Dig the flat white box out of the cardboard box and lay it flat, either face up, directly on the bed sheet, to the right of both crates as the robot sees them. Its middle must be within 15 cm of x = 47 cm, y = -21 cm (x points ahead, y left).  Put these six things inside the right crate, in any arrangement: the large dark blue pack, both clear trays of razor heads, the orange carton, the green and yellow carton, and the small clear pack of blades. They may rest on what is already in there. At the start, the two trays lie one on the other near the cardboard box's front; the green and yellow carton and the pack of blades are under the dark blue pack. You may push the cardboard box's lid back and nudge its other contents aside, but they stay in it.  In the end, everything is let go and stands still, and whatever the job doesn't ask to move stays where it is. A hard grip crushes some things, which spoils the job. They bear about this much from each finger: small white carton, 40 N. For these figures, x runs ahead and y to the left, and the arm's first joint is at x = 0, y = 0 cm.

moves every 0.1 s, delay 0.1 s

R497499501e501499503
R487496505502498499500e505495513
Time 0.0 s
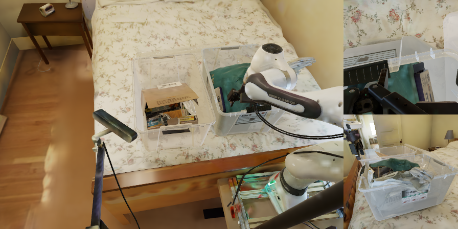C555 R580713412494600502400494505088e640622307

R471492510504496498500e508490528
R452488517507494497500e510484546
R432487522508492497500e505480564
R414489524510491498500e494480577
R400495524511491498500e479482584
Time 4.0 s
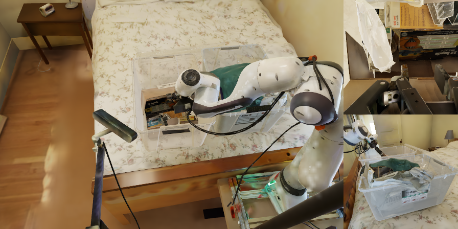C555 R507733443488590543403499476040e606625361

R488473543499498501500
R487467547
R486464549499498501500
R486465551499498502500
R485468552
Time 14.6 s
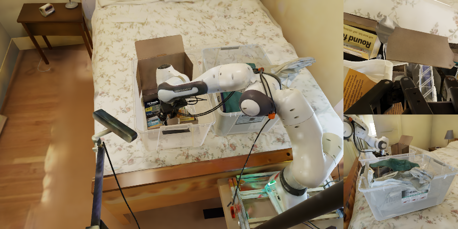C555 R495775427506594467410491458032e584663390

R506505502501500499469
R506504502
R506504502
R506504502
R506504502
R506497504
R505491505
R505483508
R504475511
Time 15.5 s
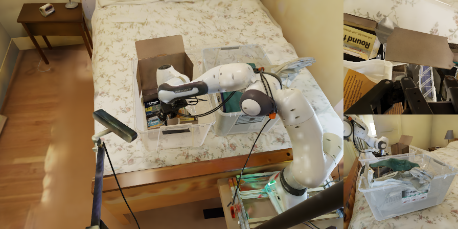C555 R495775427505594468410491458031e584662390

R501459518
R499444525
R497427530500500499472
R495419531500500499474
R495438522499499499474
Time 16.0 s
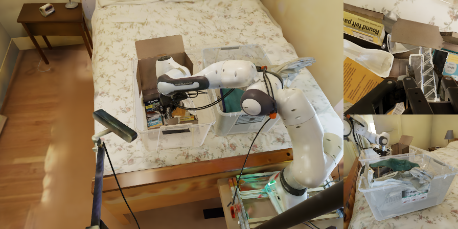C555 R494763433506595469409492459026e585661390

R496460513499499499474
R498481505
R499492501
R499495500
R498494500
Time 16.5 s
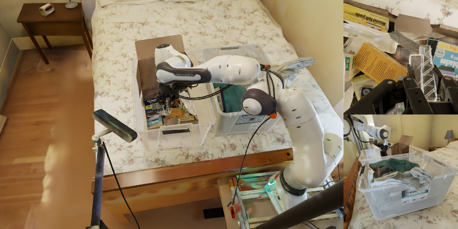C555 R494752438506595470409493459026e585660390

R496492501
R495491502
R495492501
R496495500
R498498500
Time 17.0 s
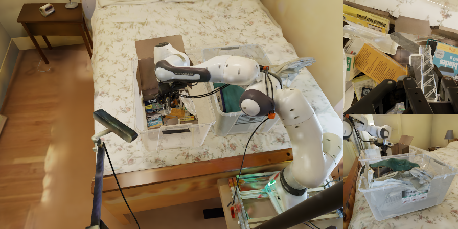C555 R494750438507595468409493458026e584662391

hold
hold
hold
hold
hold
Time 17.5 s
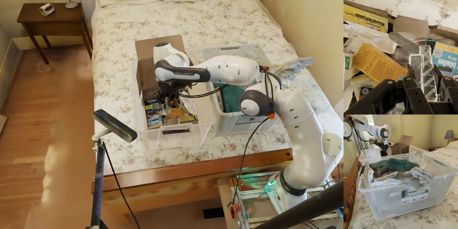C555 R493750438507595468409492458026e584662390

hold
R503486503502501501490
R506472505503503501490
R510450509505505501490
R515433512507508500490
R525425512508510499490
R534424512509511499490
R547434510509511498490
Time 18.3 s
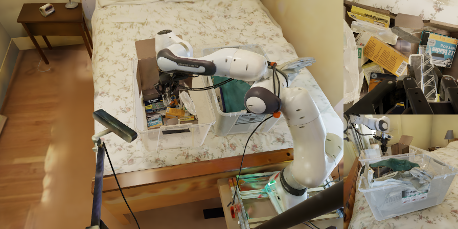C555 R494732443503597475407493463026e588655388

R559443508509512498490
R564460505508511498490
R564473503507510498490
R562483501507509499490
R546493498505507499490
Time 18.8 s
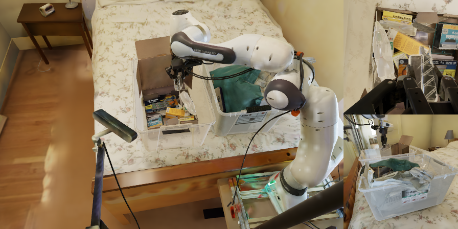C555 R510711449502599485404497473026e599638381

R546497497505507500490
R548498498505507500490
R554497500506507500490
R544497499505506501490
R546496498505506501490
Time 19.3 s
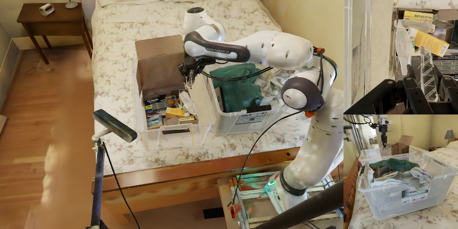C555 R525709451502599490402500479026e608629374

R546496498506506501490
R547497499506506501490
R539498497505505501490
R535498497504504501490
R531499497504503501490
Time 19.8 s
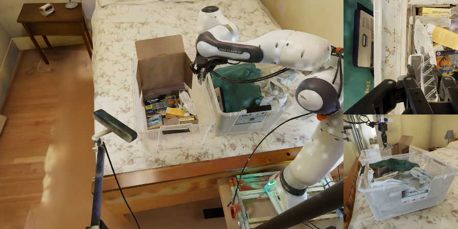C555 R537706452502600495401501485026e616623368

R529500498504503501490
R527500498503503502490
R524500498503502502490
R521500498503502502490
R520501498503501501490
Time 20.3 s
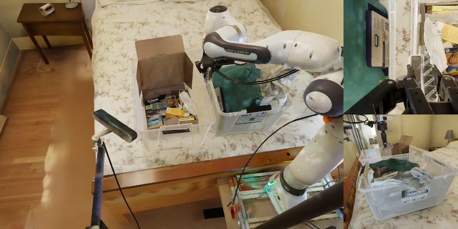C555 R544705453502600497401501488026e620621364

R519501498
R519501498502501501490
R517501498
R514502499
R512502498
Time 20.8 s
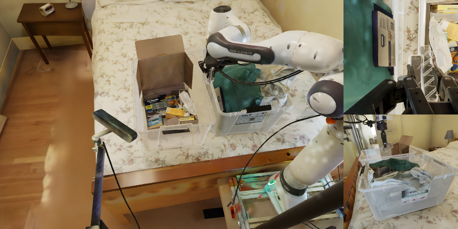C555 R548705453502600498401502489026e621620362

R510502498
R509502498
R509502498
R508502498
R506502497
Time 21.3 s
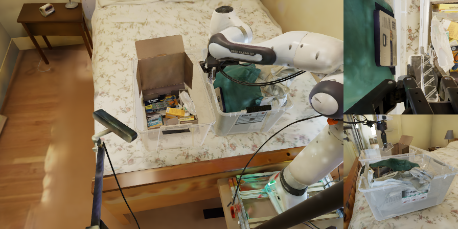C555 R549705453501600499401501489026e622619361

R503501498
hold
hold
R497500500
R497500501
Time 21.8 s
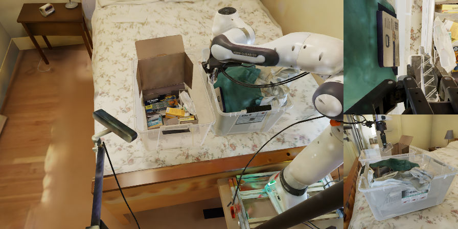C555 R551705452501600500401501489025e624619359

R497500501
R497500501
R497500500
R497500501
R498500501
R498500501
R498500501
R510506502500500502490
R521512504
R533521504500500503490
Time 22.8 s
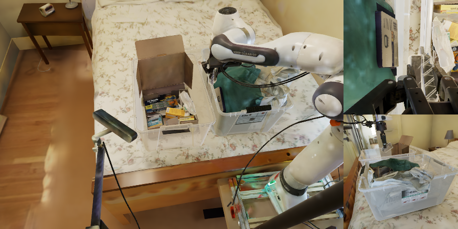C555 R551706453500600500401500489025e624619359

R541528502500500504490
R539526498500500504490
R532530494
R524535492
R514538491
